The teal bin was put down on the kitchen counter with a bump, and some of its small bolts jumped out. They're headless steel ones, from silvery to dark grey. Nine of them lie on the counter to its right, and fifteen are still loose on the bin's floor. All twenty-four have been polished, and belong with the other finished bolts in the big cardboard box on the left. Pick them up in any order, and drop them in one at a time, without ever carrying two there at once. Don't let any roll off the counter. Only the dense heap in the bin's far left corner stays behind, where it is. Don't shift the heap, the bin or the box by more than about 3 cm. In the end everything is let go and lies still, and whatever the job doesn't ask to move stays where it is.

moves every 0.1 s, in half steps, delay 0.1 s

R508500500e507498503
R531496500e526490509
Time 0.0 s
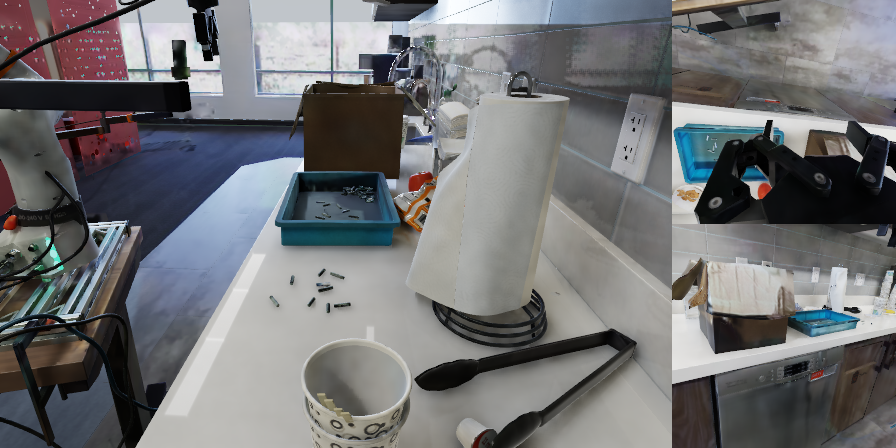C523 R426503525504599511491489599088e321444455

R567494500e557482520
R615494497500502502500e595472531
R663500490e638468543
R706512480499502504500e677470552
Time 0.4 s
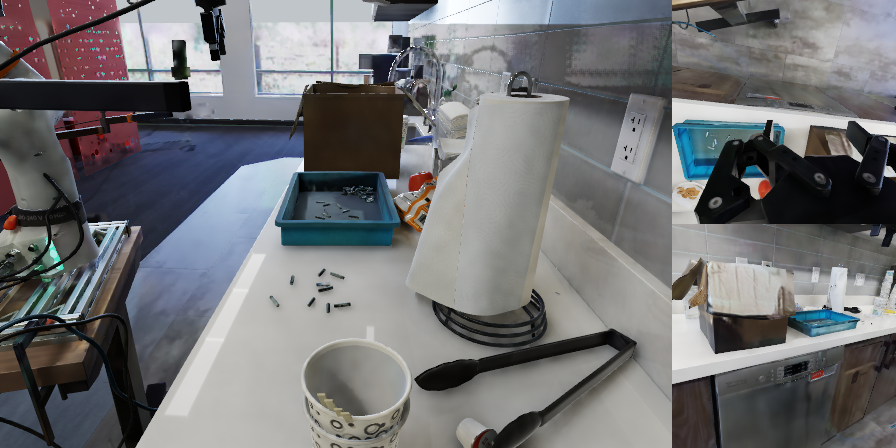C523 R433503524504599512492488599088e327443456

R738532468497504507500e706480557
R760554453495506507500e728498557
R697546465497504505500e677506542
R699560453494504503500e680524535
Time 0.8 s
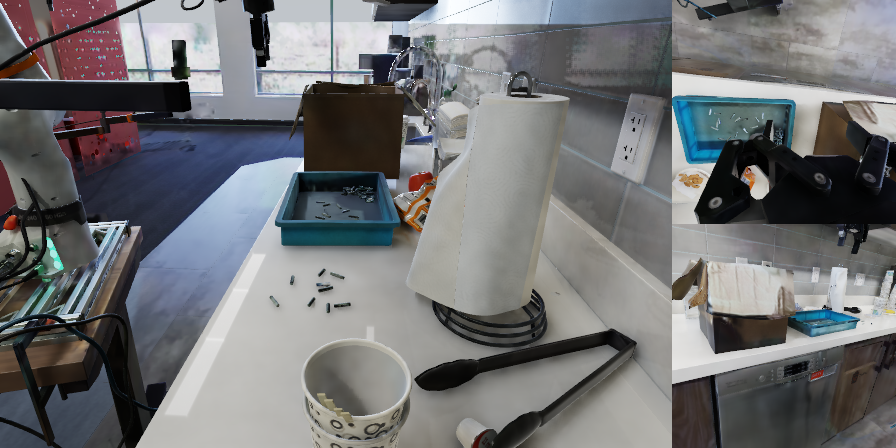C523 R462508518502599511496489599088e350440462

R702574438492504501500e679540530
R714590415488504500500e686558526
R715610401486504501500e689574521
R700620395486504501500e680586515
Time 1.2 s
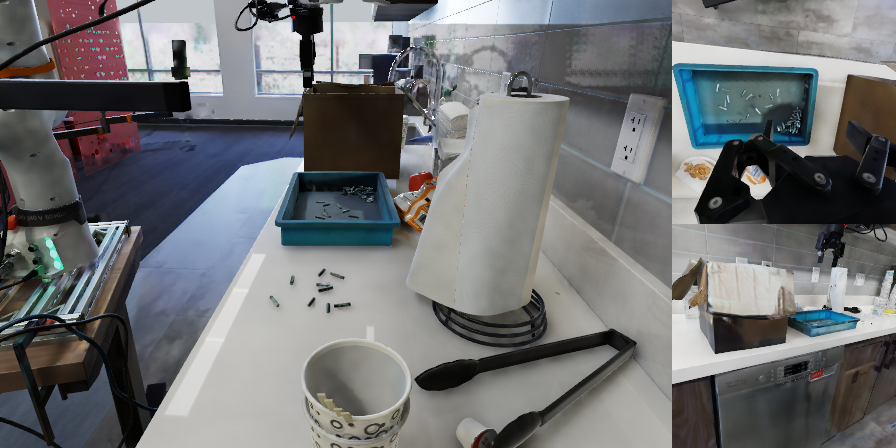C523 R489520508500600507499493600088e374444466

R673616402488504500500e656588509
R636594420490502500500e623578505
R596558445492500500500e584560505
R560522472495498497500e549536503
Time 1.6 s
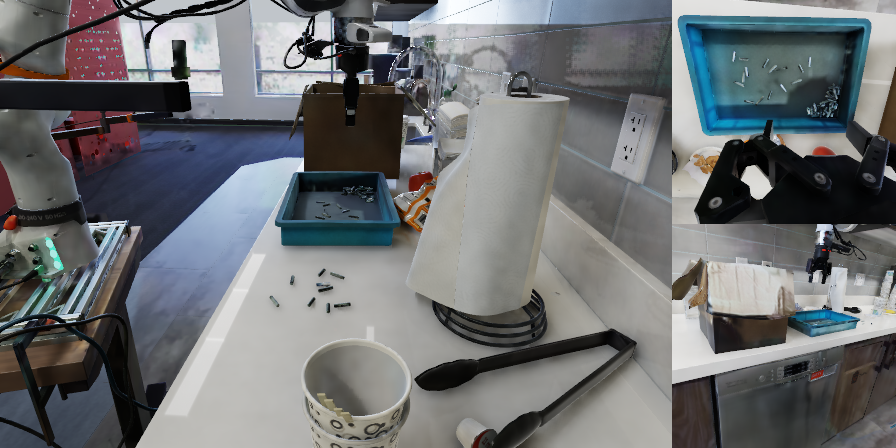C523 R512539493498600502502498600088e395454468

R535498489
R519486494
R511484494
R507488495
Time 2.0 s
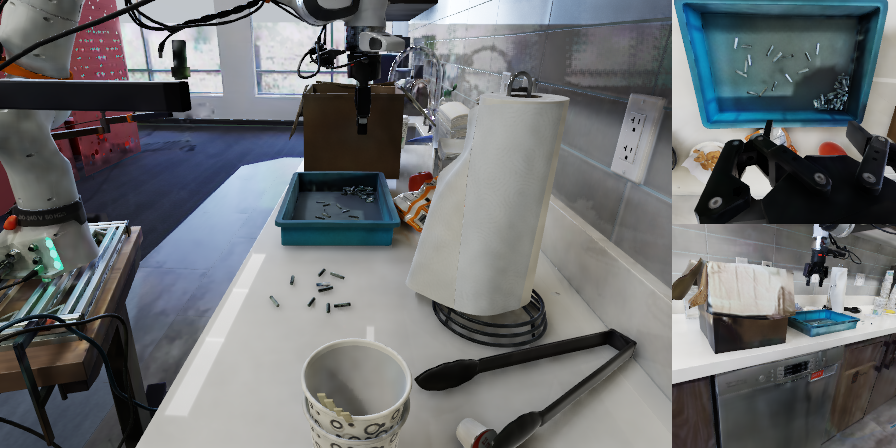C523 R517541491499600501502499600088e400458468

R505492493
R503496493
R501498496
hold
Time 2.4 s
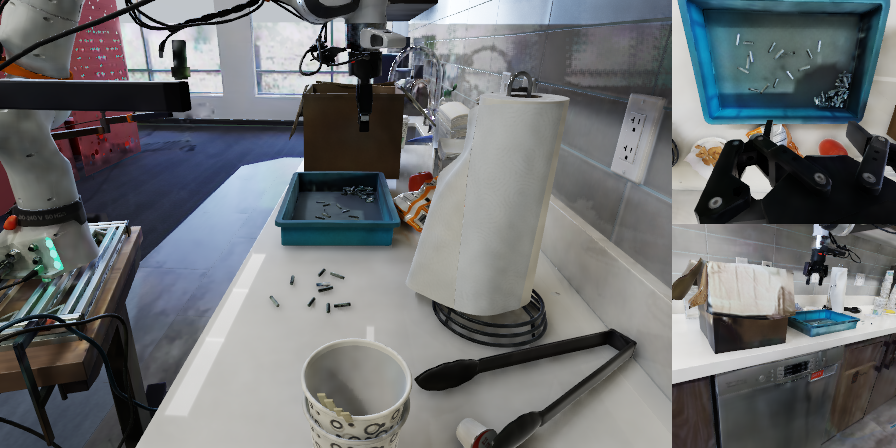C523 R518540491500600500501500600088e400458468

hold
hold
R486508501498516502460
R474516501500532502460
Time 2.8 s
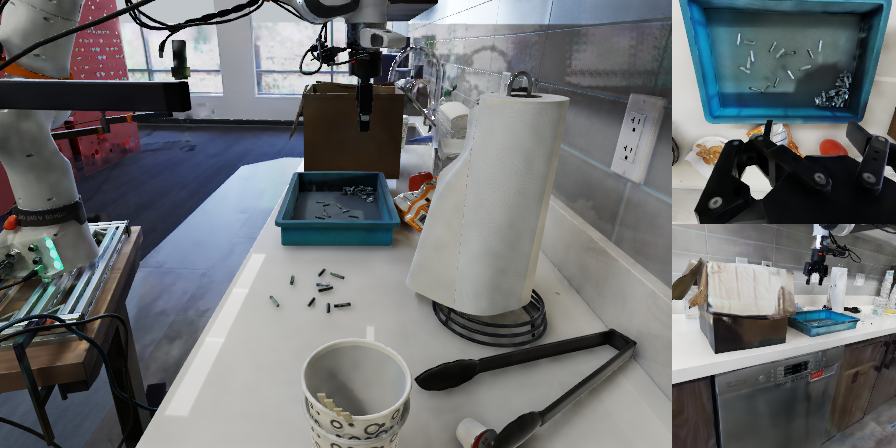C523 R518540491500600500501500600087e400458468

R458530504500546502460
R444540504500552500460
R438548508500556498460
R436550508500558498465
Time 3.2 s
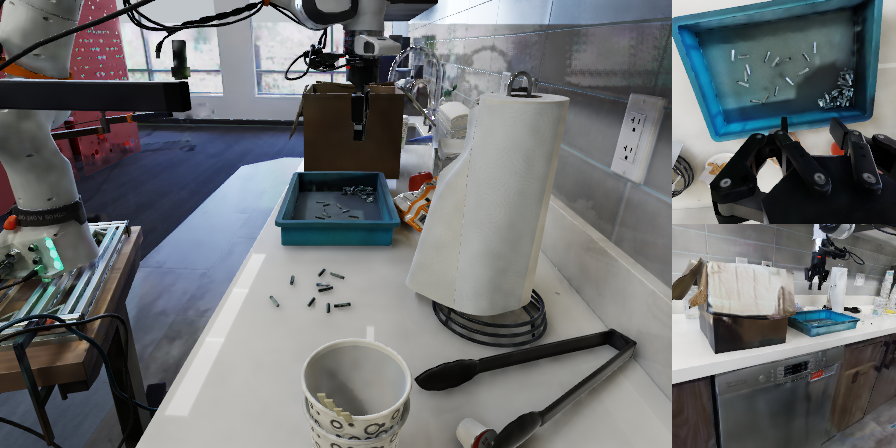C523 R515544491498600500520501598050e399457468

R442554505499558496475
R448556504501558496485
R455560500501558496494
R460562501501558496500
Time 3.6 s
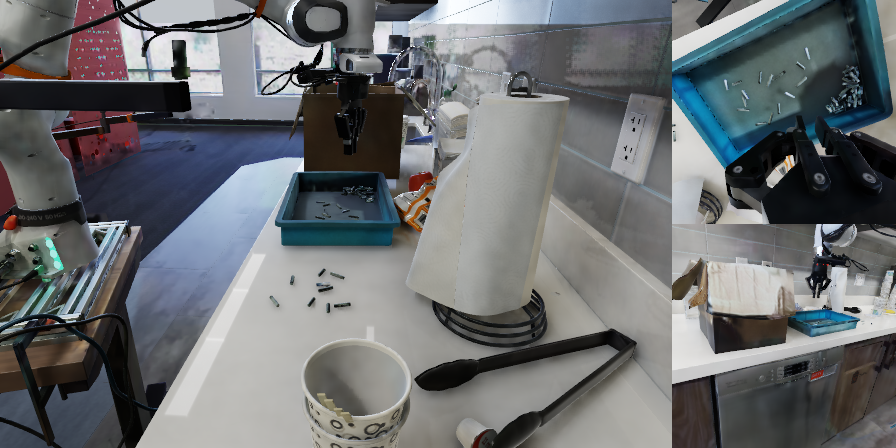C523 R510553491498600499545502589020e397456469

R464564503503560495500
R468564504503560495500
R472564505503560495500
R477564506503558495500
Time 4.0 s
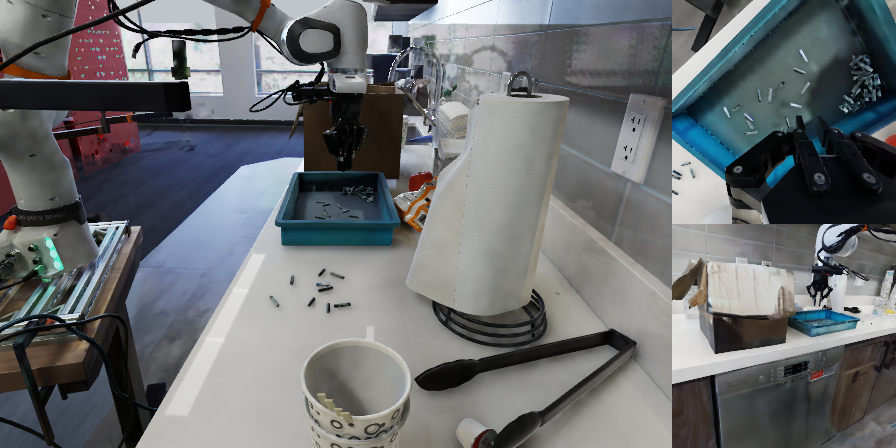C523 R507563491498600498567503574020e397456470

R483548509504544497500
R487546508504540497500
R492542510506538497500
R493542507505538495500
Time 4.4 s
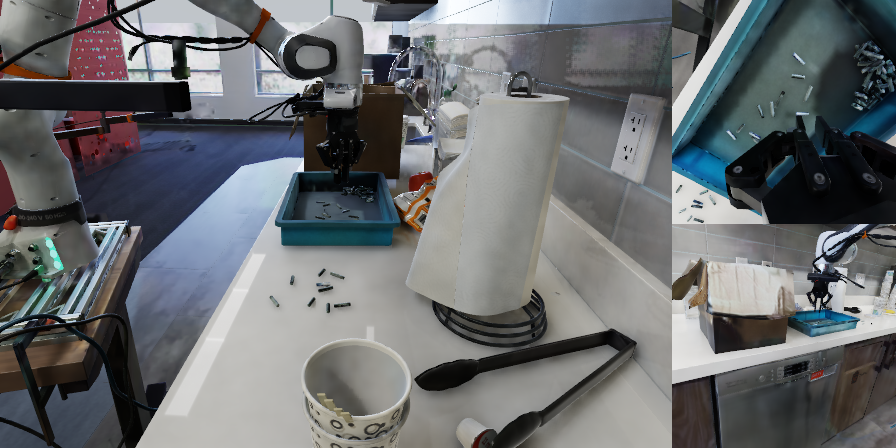C523 R505570491498600498581503559020e397456471

R491536508503532495500
R491532508503530495500
R492528510504528497500
R492524510504526497500
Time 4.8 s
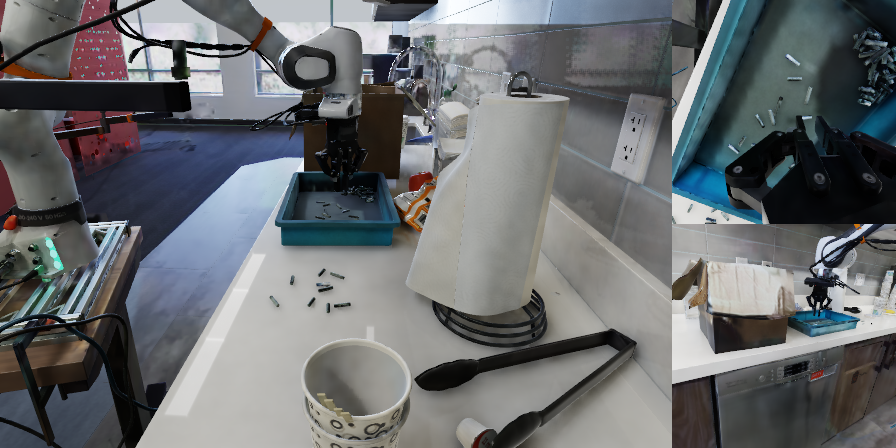C523 R505575491498600498588502548020e399458472

R493524507504526497500
R493526507504526497500
R493524507505524495500
R493518507505518495500
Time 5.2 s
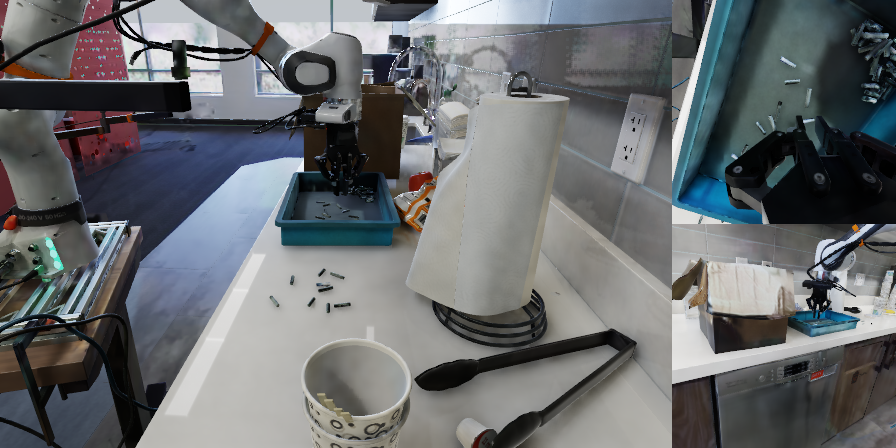C523 R505577491498600498592503540020e400459472

R493512507504514497500
R491506506504510497500
R493504507504510497500
R493504507504508497500
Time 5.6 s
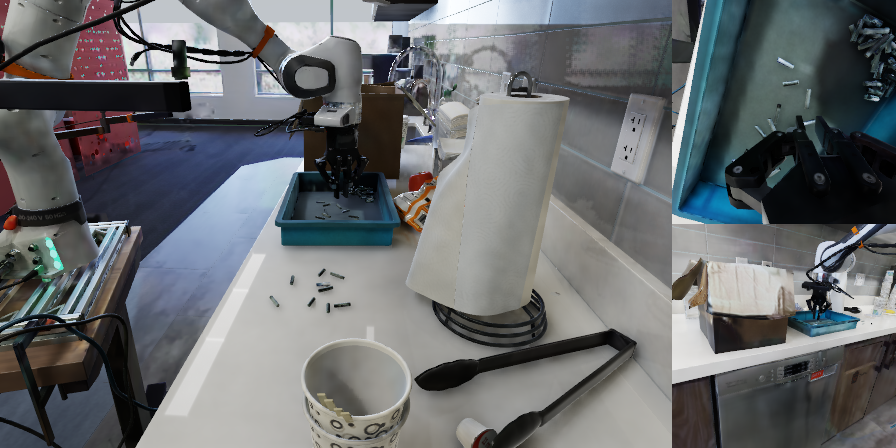C523 R505579491498600498593502536020e400459472

R493502505504506497500
R493502503
R492498501
R494494499
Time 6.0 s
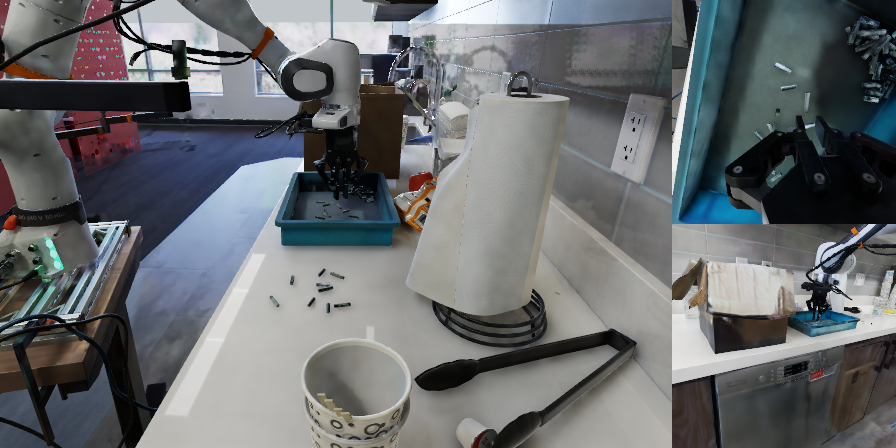C523 R504580492499600500594501534020e400459473

R496492499
R496492499
R496494501
R496496501
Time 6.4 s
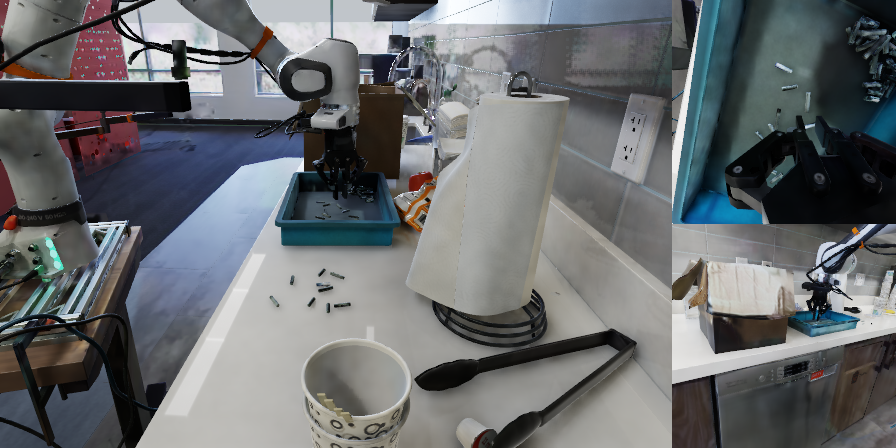C523 R504579492500600500594500533020e399458473

hold
hold
hold
hold
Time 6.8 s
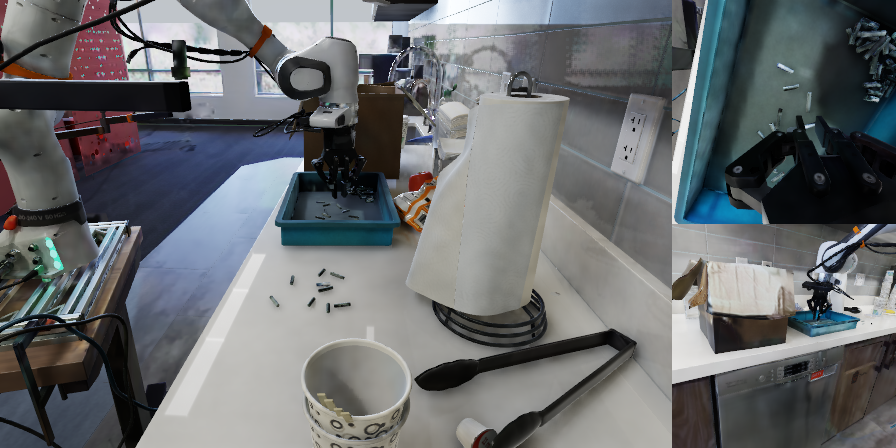C523 R503579492500600500594500533020e399458473

hold
R502516512
R504526520500502500500
R503536526
R507540525
R510542519
R512538512
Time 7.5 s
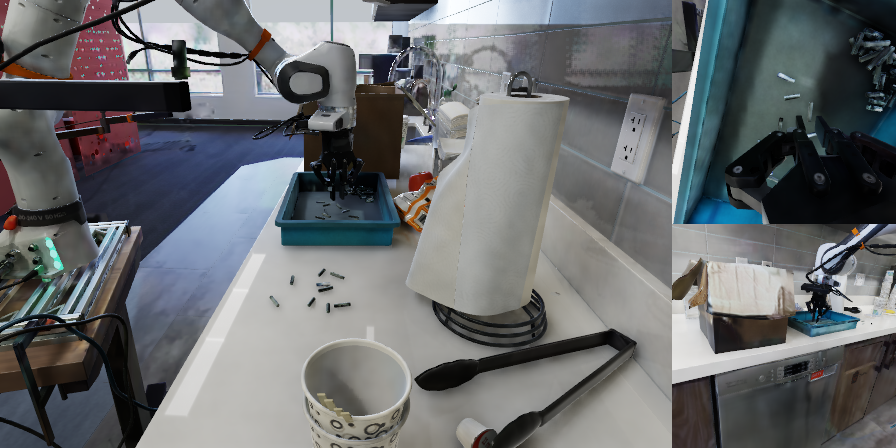C523 R502582494500600500594500533020e399459474

R513532506
R513526504
R513524504
R513522504
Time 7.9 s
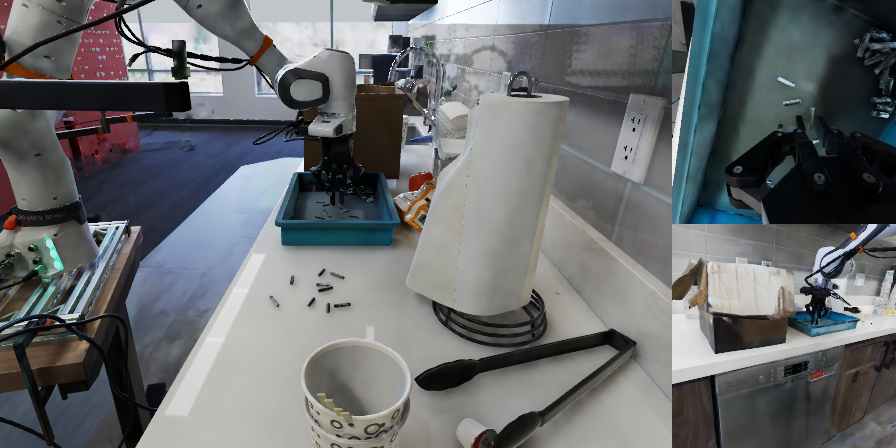C523 R502585495500600500594500533020e401460475

R511524504
R511526504
R511526504
R511522504
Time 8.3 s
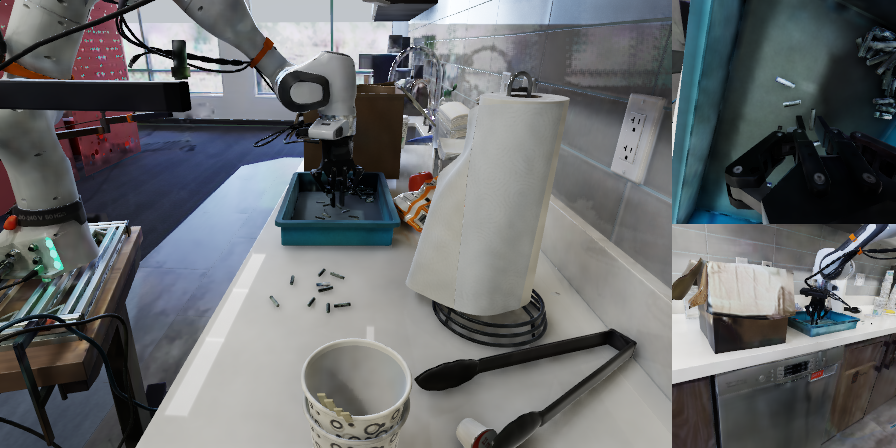C523 R502586495500600500594500533020e401460475

R511518504
R511516506
R511514506
R511512504
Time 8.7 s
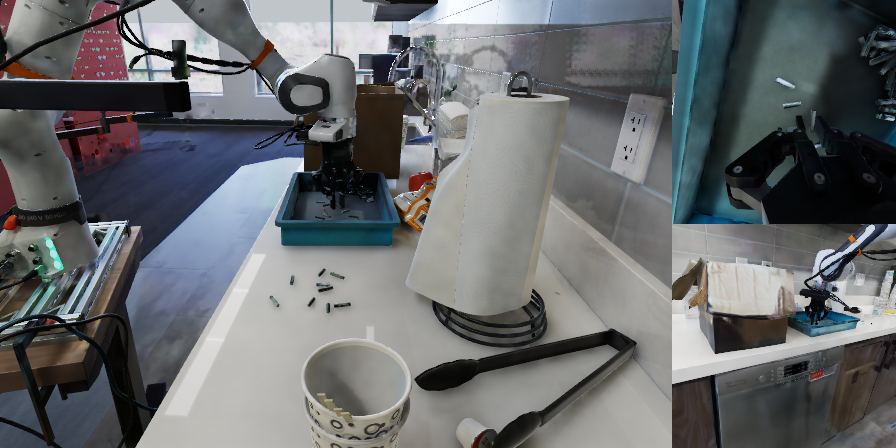C523 R503587495500600500594500533020e402461475

R511510504
R511510504
R511510504
R511510502
R509510502
R506510501
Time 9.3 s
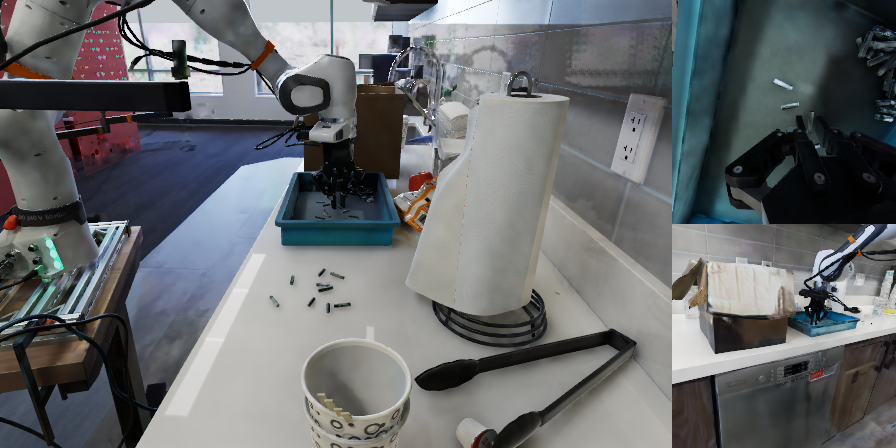C523 R503588496500600500595500532020e402461475

R506510501
R504510499
R502510500
R502510500
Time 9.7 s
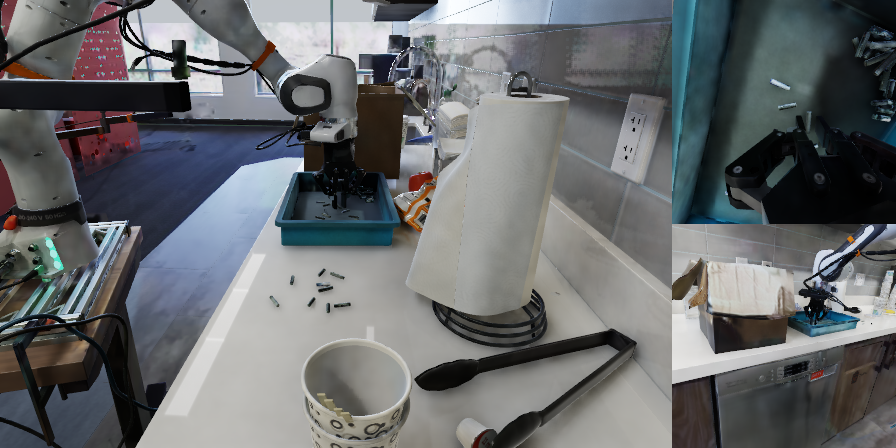C523 R504588496500600500595500532021e402462475

R502510498
R502510498
R500510498
R500510498
R500510498
R500510498
R500506498
R500502498
R500502498498500502480
R500502498498500502480
R500502498498500502484
R500502498498500502493
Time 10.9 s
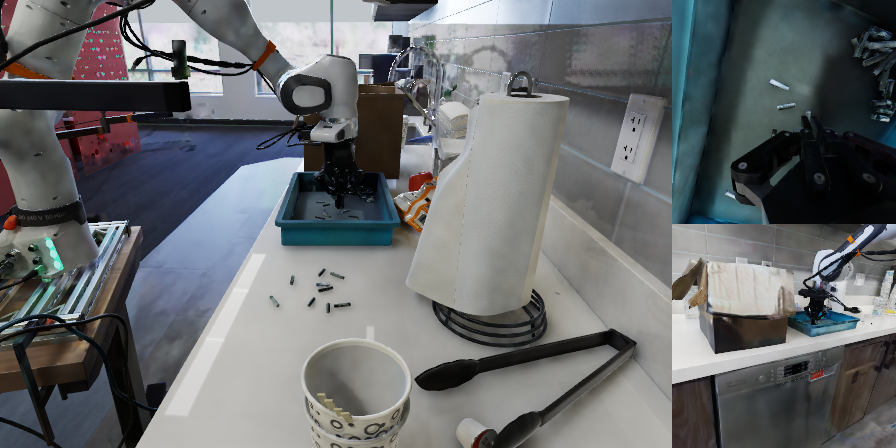C523 R504588496500600500595500532006e402462475

R497482496
R497464496
R496424503500498500500
R495384507502496500496
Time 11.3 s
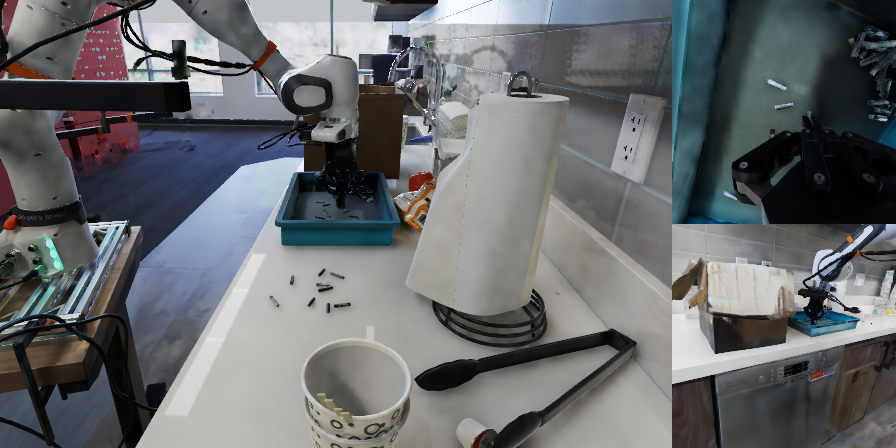C523 R505587496501600500595499532005e402462475

R490346520504494497496
R481320530505490495496
R474354523503492495496
R468358535503488495496
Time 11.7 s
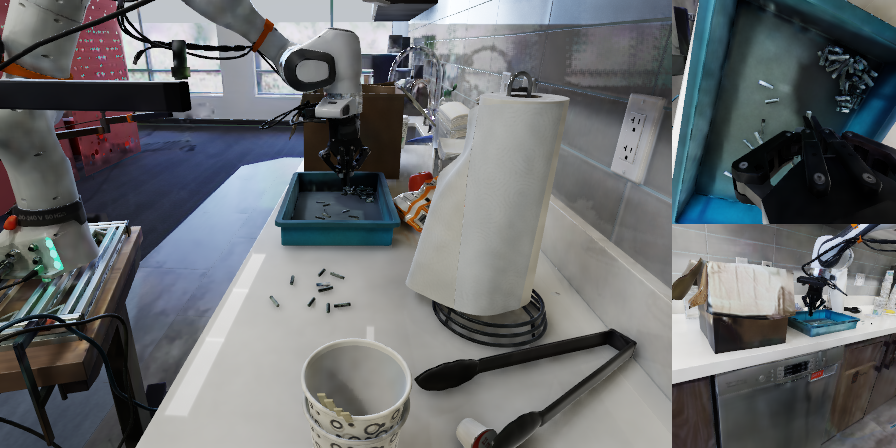C523 R508571500503600503594496533005e398458474

R468364547503486493496
R468360567504482491496
R469352583506480489496
R469354593506480487496
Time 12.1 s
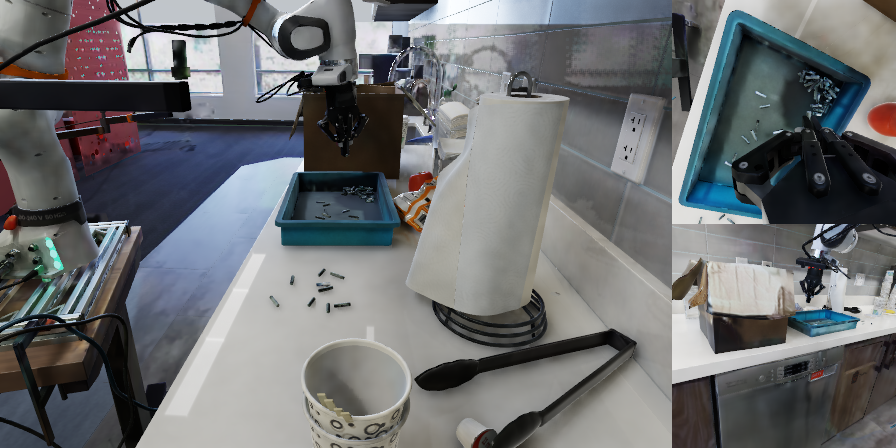C523 R508554509508599507592490538005e392453473

R468360600506480487496
R469372606506480487496
R472382611506480487496
R473390615505482485496
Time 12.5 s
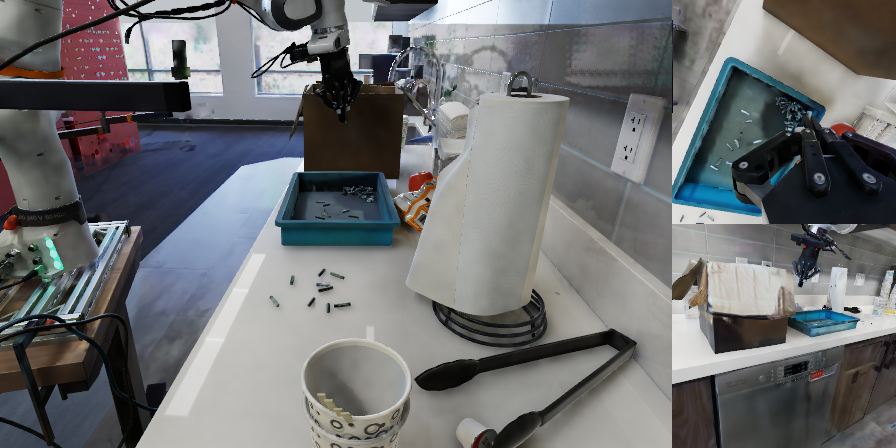C523 R507537527516598513587480546005e386450475

R475394617505482485496
R477398616505484483496
R481398615505484483496
R487414602503486483496
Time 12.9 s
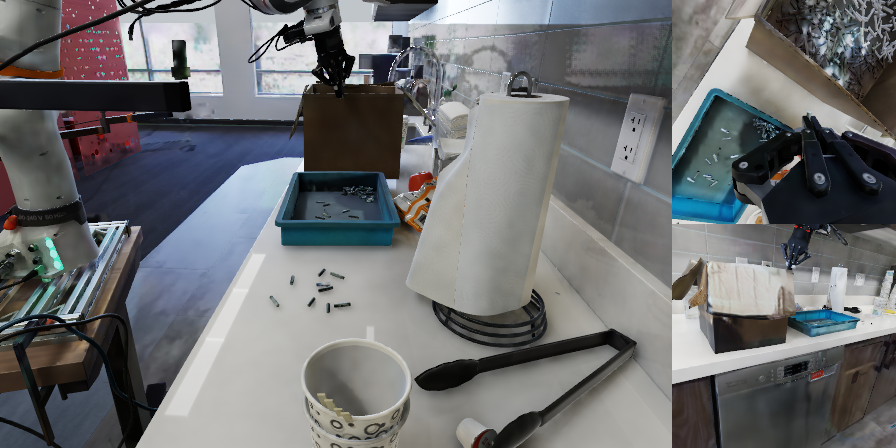C523 R504524547522596520580471552005e384450477

R493430593501488484496
R499448582499492486496
R503462581499492486496
R505470580500494488496
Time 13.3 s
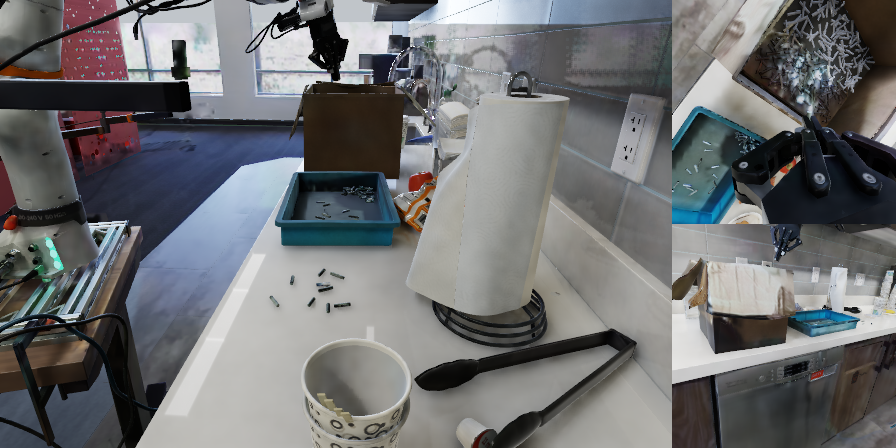C523 R502515563526593524575465556005e384451481

R506476574500494488496
R506476562498496488496
R507478550498498490496
R505478538498498490496
